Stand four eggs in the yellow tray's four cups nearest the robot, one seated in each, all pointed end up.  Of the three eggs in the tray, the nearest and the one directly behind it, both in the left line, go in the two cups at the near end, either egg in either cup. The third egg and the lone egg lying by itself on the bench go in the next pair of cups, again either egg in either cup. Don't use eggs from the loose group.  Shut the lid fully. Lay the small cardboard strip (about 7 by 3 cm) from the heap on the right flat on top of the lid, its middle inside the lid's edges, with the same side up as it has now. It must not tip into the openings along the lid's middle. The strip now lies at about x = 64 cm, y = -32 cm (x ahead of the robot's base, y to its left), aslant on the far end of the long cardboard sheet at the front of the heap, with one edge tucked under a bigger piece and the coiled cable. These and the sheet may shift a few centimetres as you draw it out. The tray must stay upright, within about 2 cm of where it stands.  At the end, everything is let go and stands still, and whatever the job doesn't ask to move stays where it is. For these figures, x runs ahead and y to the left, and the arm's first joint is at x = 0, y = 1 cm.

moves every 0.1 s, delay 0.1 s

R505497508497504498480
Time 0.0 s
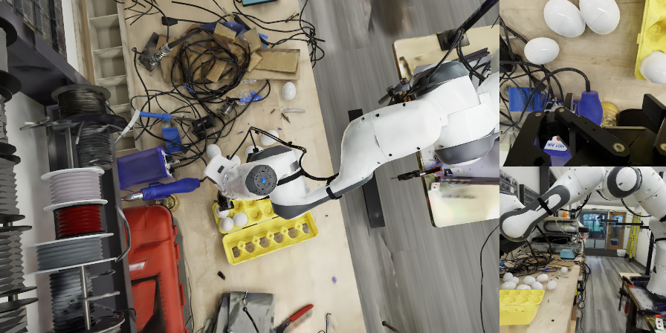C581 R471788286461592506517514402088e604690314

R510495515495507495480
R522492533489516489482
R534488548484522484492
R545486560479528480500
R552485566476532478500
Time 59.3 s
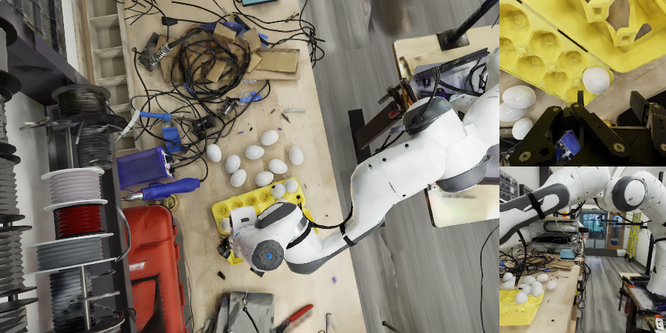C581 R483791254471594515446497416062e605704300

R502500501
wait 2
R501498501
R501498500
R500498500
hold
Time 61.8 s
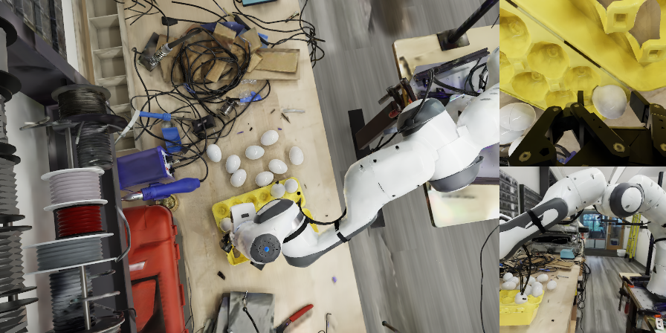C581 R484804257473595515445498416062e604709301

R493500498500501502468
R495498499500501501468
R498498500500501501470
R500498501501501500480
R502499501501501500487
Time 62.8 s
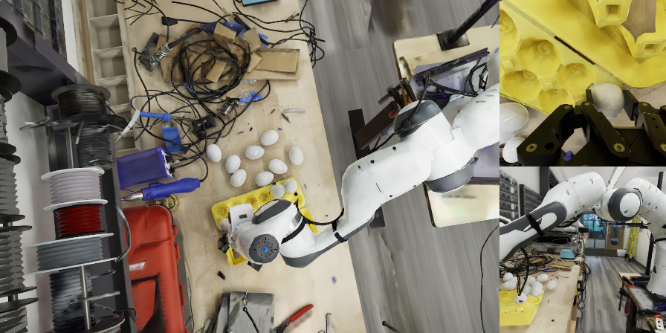C581 R482804256471594514445496417043e603712301

R502499501
R502499501
hold
hold
hold
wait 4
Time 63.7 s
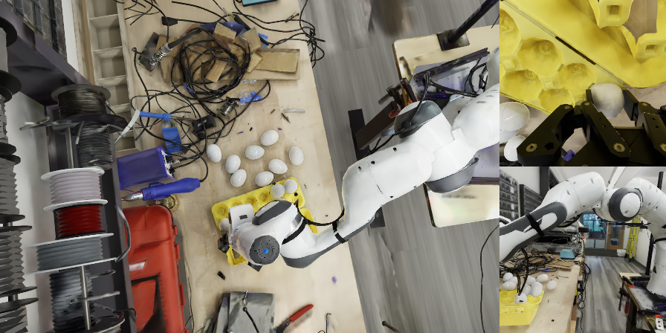C581 R482804256470594516445496417043e603712301

hold
hold
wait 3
R502491499
R503483498
R506464496
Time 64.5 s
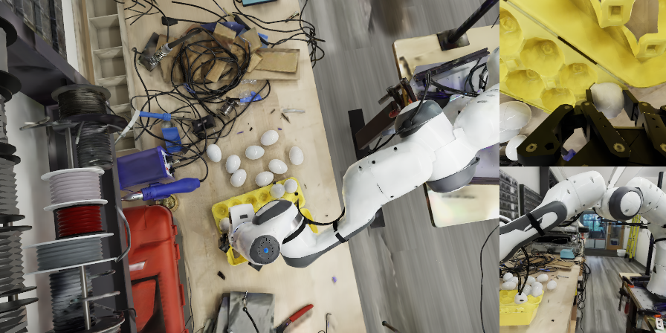C581 R482803256471594516445497417043e604710301

R510449495
R527442502500499499490
R543442509500498498490
R563460521500496497490
R576478528499495497490
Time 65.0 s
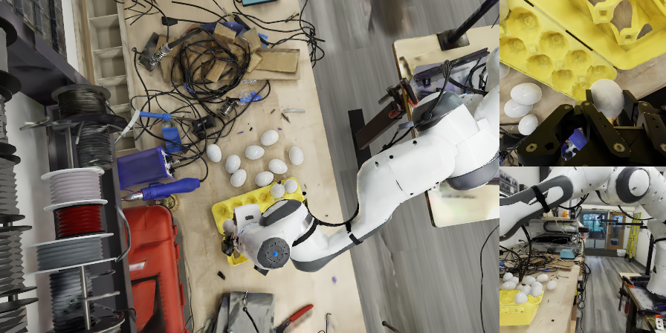C581 R487785255470594515446496416043e609695302

R588496536499495496490
R601516545500495494490
R609530551501495492490
R613535552501494492490
R604538547501494493490
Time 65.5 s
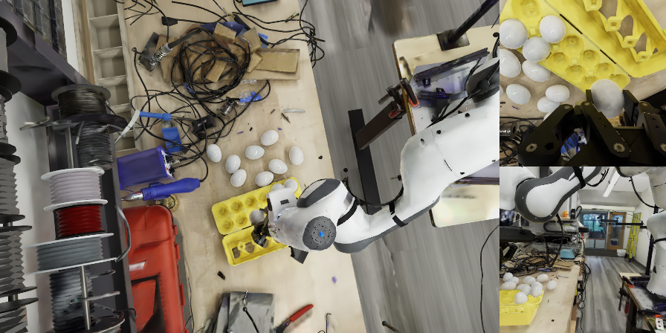C581 R509776264469594511451494413043e624668309

R588531537499495496490
R558521523498496500490
R534516512497497502490
R513507503497498502490
R499501498498499502490
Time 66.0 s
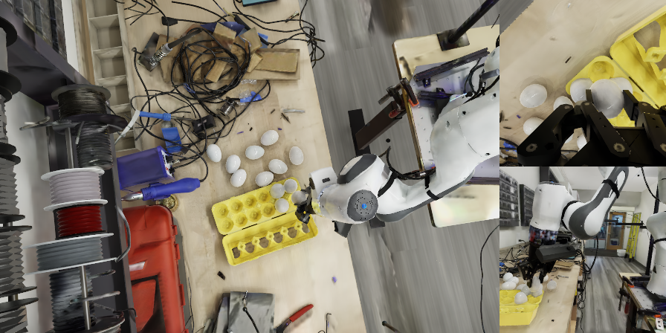C581 R539790277475596511455499411043e635657316

R491496495498499503490
R487493494498499503490
R487493494498499503490
R487493494498499503490
R489495495
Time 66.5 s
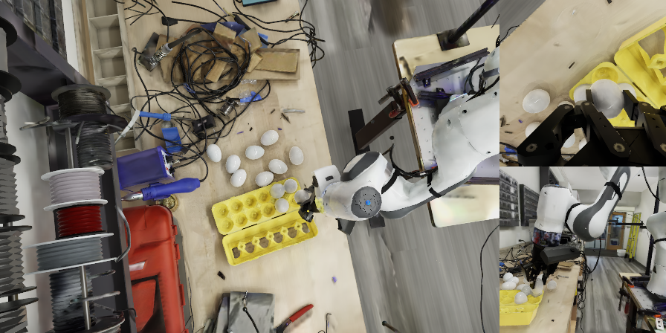C581 R540790277475596510456497410043e636656316

R491497496
R493498497
R495500498
R497501499
R498503500
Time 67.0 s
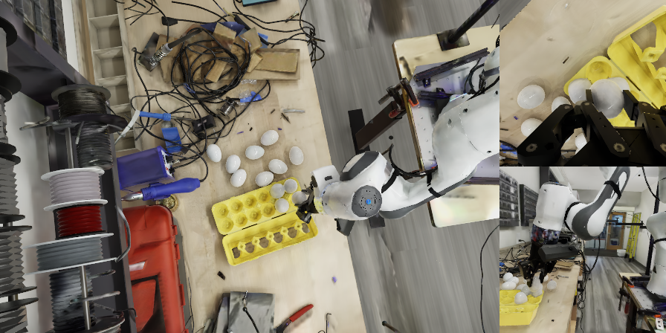C581 R538789276473596508456495410043e636656316

R499503500
R499503500
R499503500
R499503500
R499502500
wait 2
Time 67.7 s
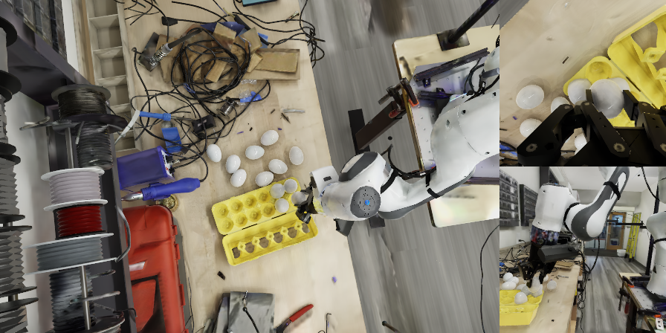C581 R537789276473596508456496410043e635656316

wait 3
R499510499
R497520498
R496529497
R494534496
R495533496
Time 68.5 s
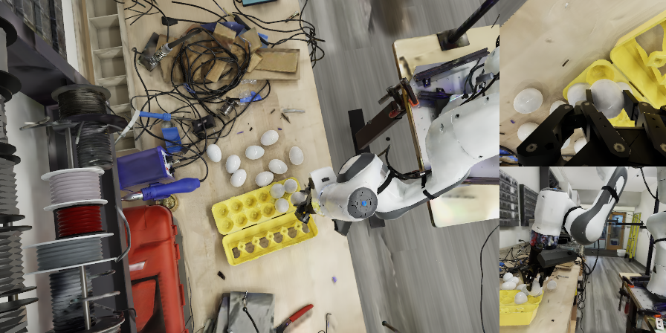C581 R537794276474596509457496410043e633658314

R495530497
R496523497
R497516497
R498509497499503502490
R499503497499503502490
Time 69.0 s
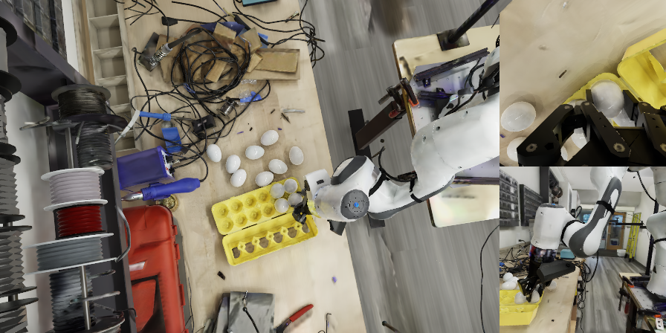C581 R537804276474596509458497409043e628663310

R500501497499503502514
R500500497499503501511
R500500498498503501511
R500500498498503501500
R500501499499503501500
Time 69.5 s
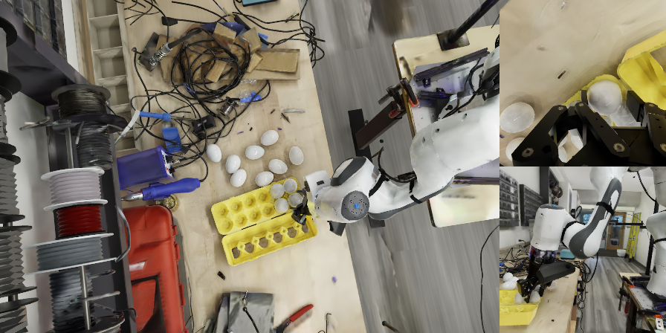C581 R536804276473596509458497409054e628664309

hold
hold
hold
hold
hold
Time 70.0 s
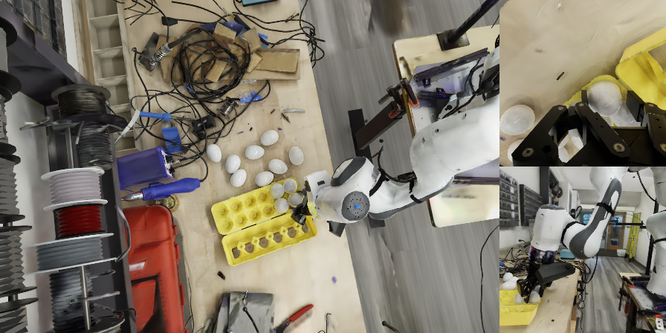C581 R536804275473596509456496410054e628664309

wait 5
R501490500
R501480500
R505460497499505501500
R510442495500510503500
R521447486500523506480
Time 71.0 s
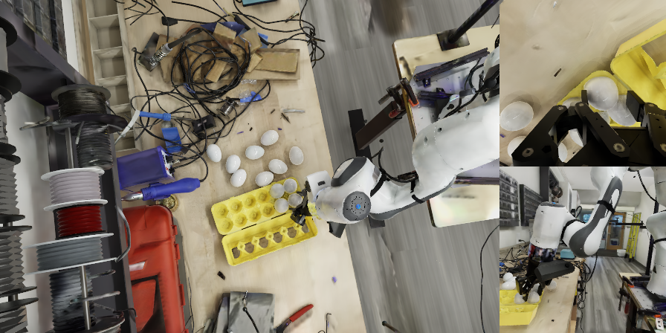C581 R535801274471595509454495411054e630663309

R531460479500535509480
R539478473500543510482
R541490472499546511492
R535497475500546512500
R526499479500544513500
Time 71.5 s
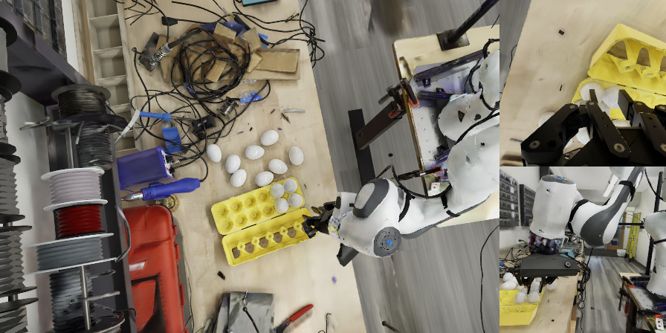C581 R546789264467592522421486440034e641658305

R512507487501536511500
R502516494501529508500
R496515500502518505500
R495511503502511502500
R497505502501506500500
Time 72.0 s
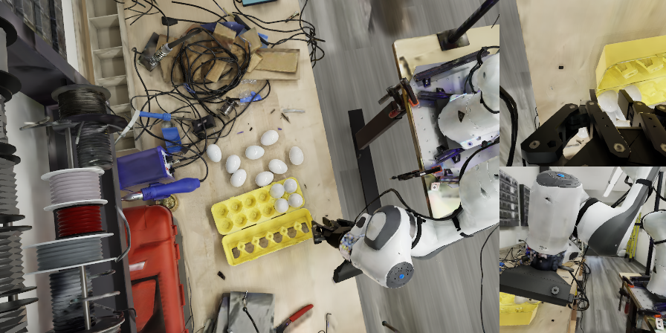C581 R551792259466588534407474473034e645661297

R500501501501504499500
R502499500501503498500
R503499500501502498500
R503500499
R503501499
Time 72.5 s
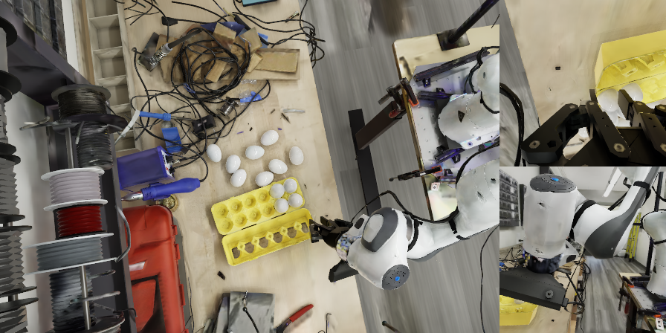C581 R550793260466587536406473477034e644663296

R502502500
hold
hold
hold
hold
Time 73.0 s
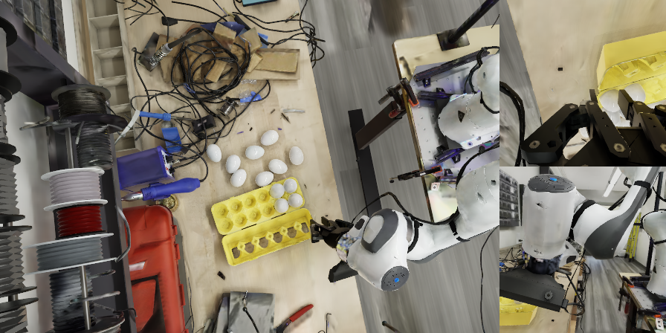C581 R551793260467587537406474478034e644663295

hold
hold
hold
R498510501
R496520501499500499500
